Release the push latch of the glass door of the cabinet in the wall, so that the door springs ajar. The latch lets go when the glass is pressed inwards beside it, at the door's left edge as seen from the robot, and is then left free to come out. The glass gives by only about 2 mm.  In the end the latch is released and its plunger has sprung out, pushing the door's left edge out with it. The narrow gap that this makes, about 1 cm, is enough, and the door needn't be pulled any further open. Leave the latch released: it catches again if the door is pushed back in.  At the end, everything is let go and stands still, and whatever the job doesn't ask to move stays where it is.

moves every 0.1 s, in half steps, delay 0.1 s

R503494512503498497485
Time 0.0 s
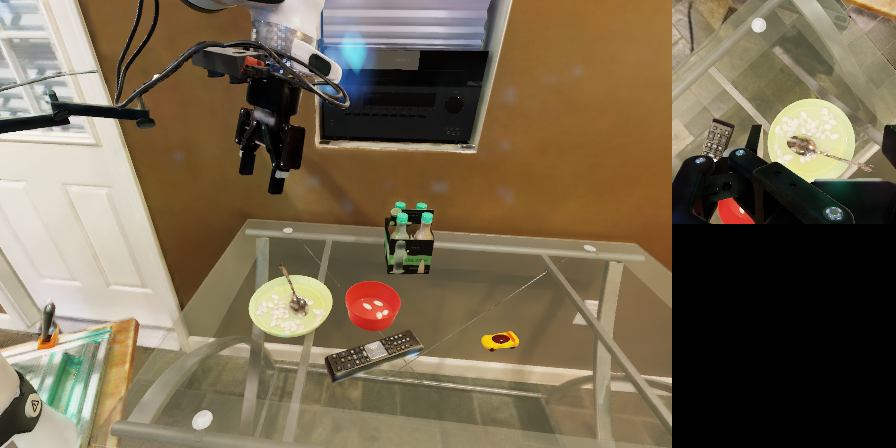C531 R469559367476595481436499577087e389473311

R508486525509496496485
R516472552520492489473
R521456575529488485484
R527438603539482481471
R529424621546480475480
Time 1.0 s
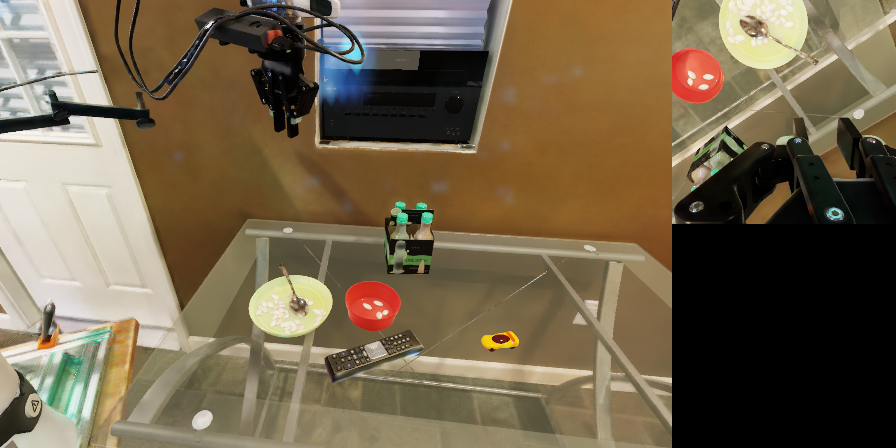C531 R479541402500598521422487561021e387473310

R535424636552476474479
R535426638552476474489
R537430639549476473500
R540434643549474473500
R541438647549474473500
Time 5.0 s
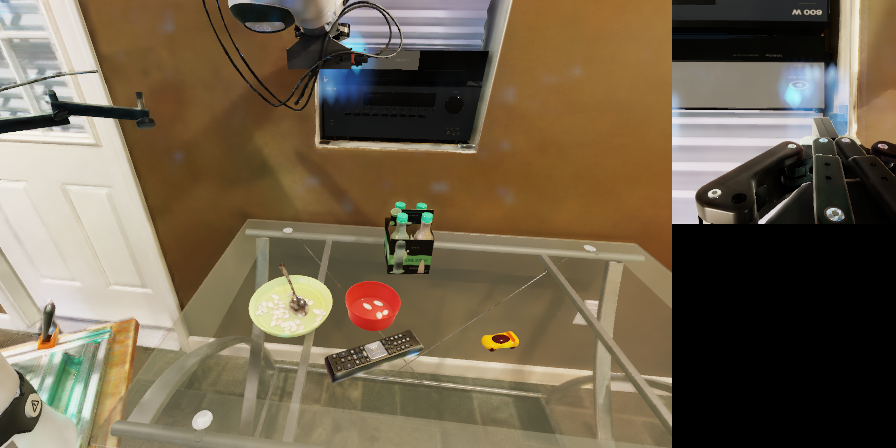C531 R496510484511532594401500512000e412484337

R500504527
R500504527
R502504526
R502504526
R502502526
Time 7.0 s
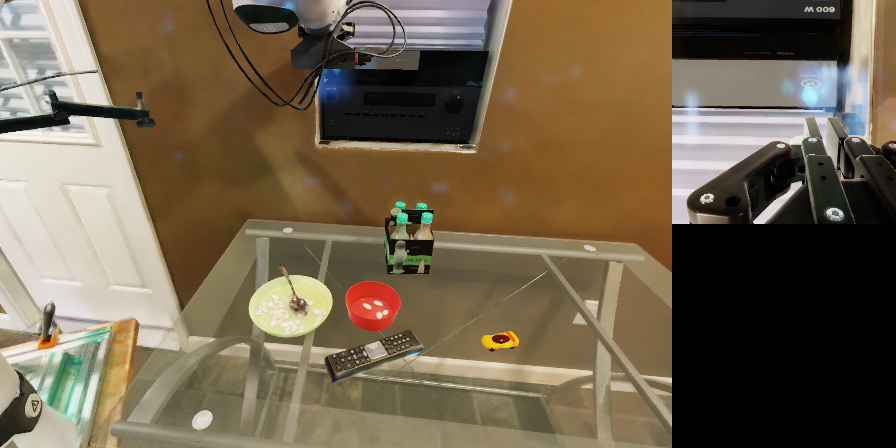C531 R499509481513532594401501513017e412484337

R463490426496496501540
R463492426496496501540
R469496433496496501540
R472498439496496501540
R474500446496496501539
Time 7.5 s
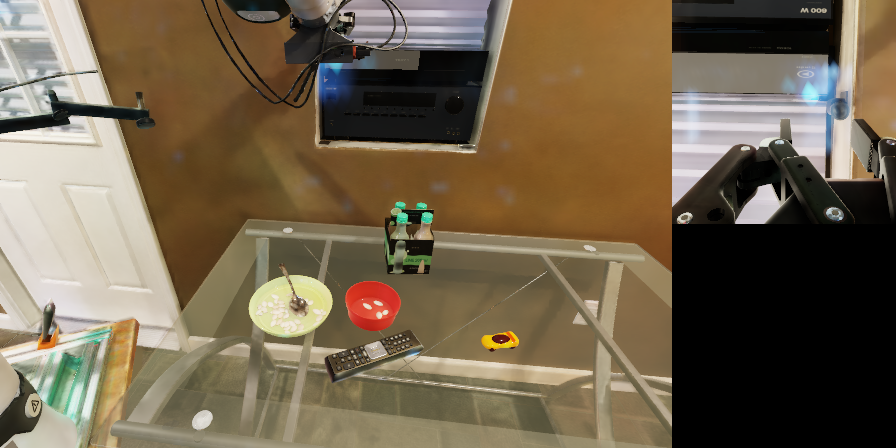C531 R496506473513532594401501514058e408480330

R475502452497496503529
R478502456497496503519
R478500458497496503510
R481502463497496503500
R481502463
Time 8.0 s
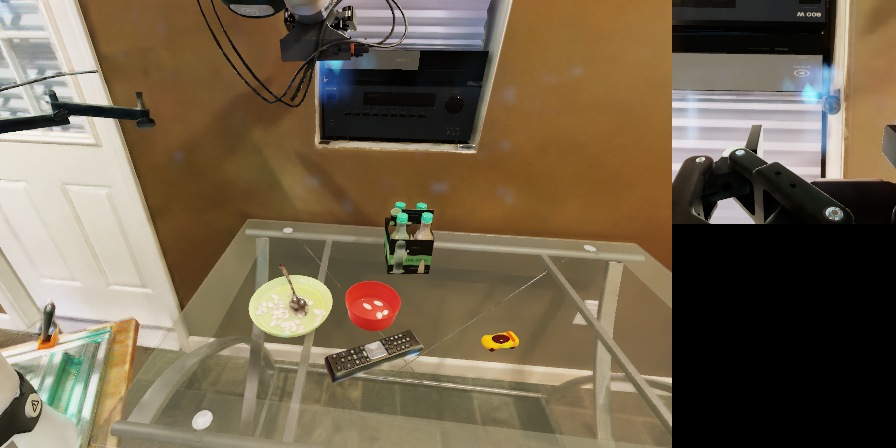C531 R495505468513532594401501513087e405478327

R481502463
R482502465
R483502469
R484502473
R485504477
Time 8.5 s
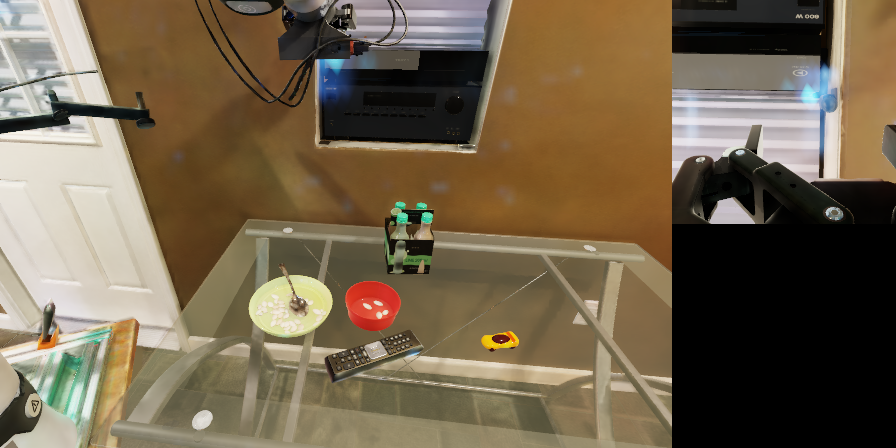C531 R495505466513533594401501513087e403477325

R485504479
R488504482
R491502488
R494500493
hold
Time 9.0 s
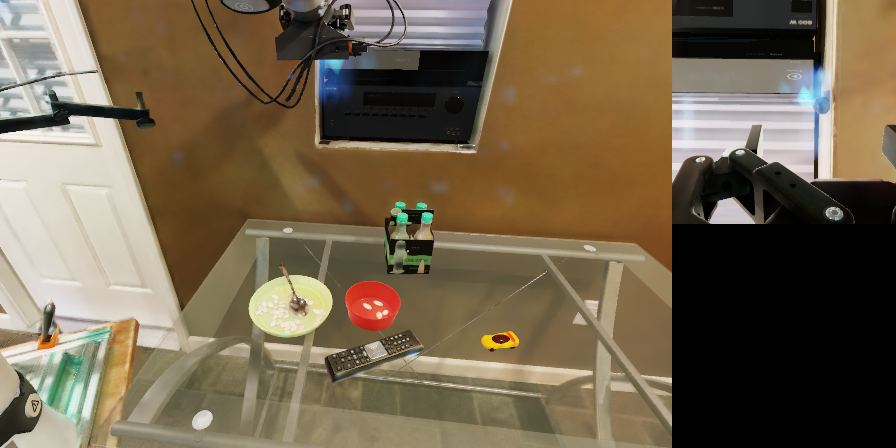C531 R493505463511534594401501512087e401476324

hold
R501500506
R501500506
R501500506
R501500506
R501500506
R503500505
R505500503
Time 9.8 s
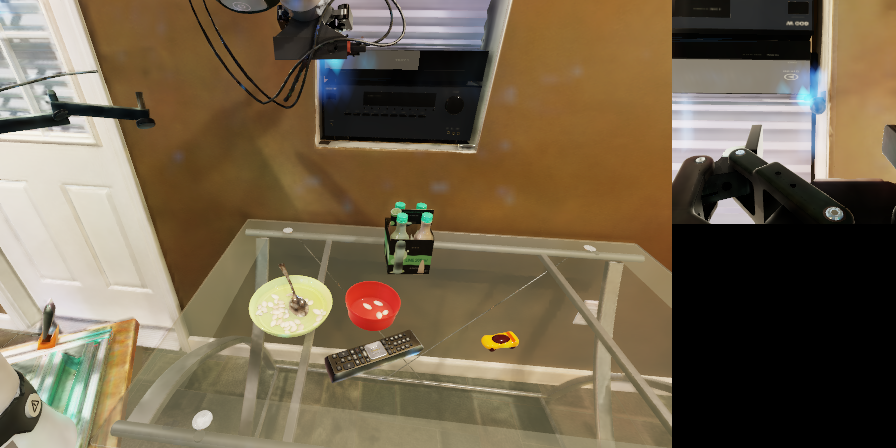C531 R492505463511534594401501511087e401476323

R505500503
R505500503
R505500503
R505500503
R505498503
R503498503
R503496503
R503498503
hold
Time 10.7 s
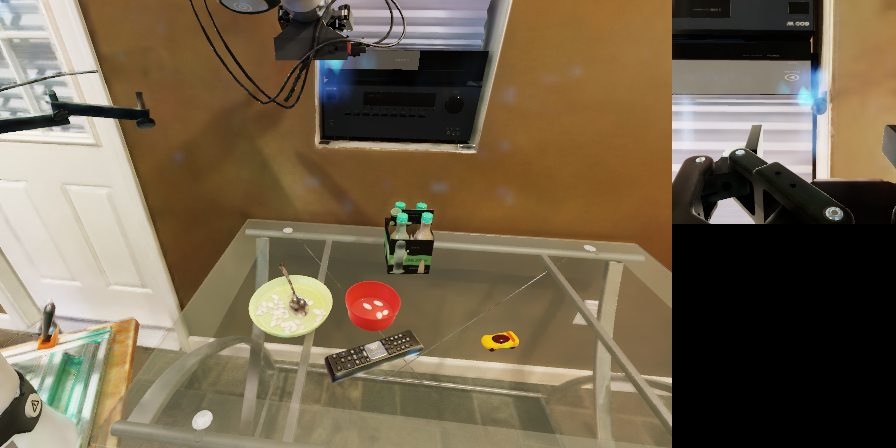C531 R493505463511534594401500511087e401476324

hold
hold
hold
hold
hold
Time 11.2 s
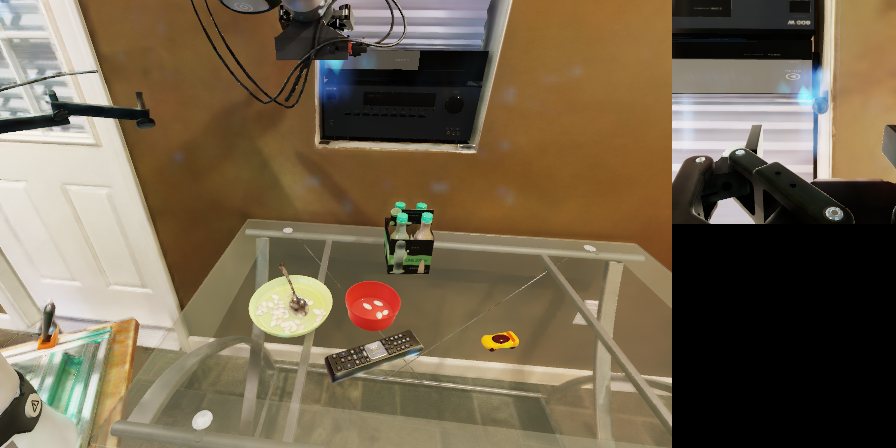C531 R493505464511533594401500512087e401476324

hold
hold
hold
hold
hold
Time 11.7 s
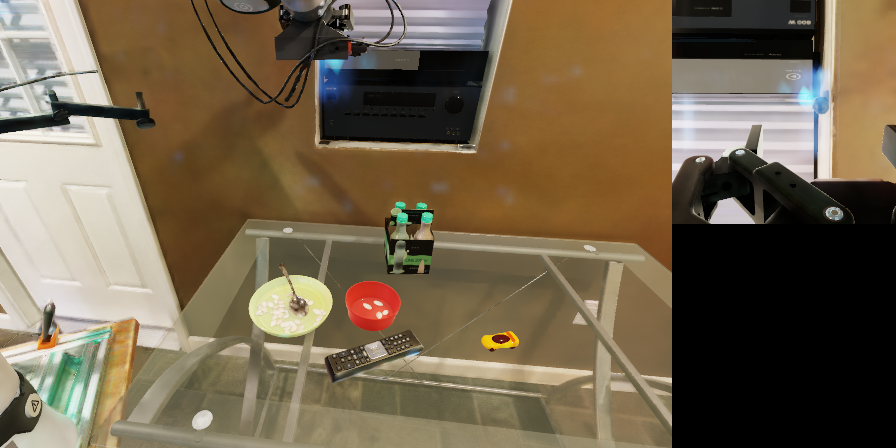C531 R493505464511533594401500512087e401476324

hold
hold
hold
hold
hold
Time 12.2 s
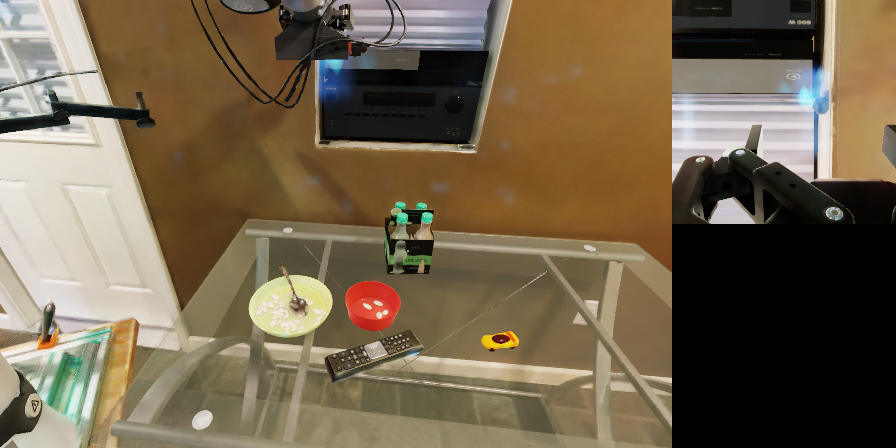C531 R493505464511533594401500512087e401476324

done
